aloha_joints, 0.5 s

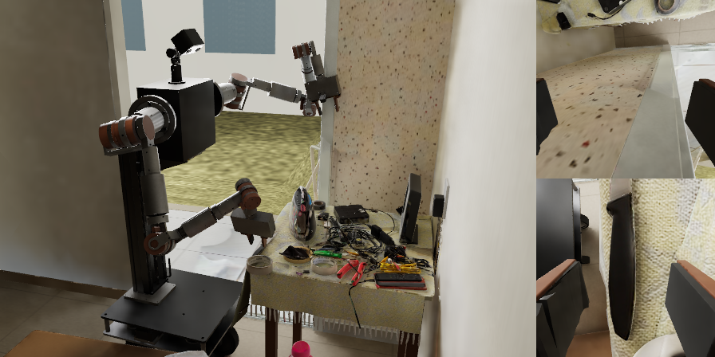R joints -76 67 80 -112 51 103 -48, 369 -208 56, 1 41 -91, 100 -4 -1, 43. L joints -157 -53 123 -119 -71 130 20, 474 410 424, 29 -1 -96, -96 2 -29, 72. Camera 933 -1683 876, -32 88 -34, 94 34 0
[-2.738, -0.928, 2.141, -2.074, -1.238, 2.277, 0.347, 1.00, -1.325, 1.177, 1.396, -1.948, 0.882, 1.802, -0.837, 0.59]

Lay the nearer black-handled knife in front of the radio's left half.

[-2.738, -0.928, 2.141, -2.074, -1.238, 2.277, 0.347, 1.00, -1.320, 1.183, 1.349, -1.918, 0.866, 1.757, -0.838, 0.59]
